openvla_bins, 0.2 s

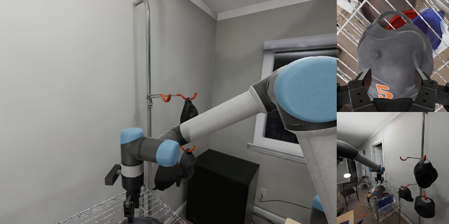R -124 357 584, -1 98 17, 6 -17 98, 60. Camera 576, 1 -98 -18

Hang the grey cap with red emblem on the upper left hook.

129 133 129 128 128 128 180
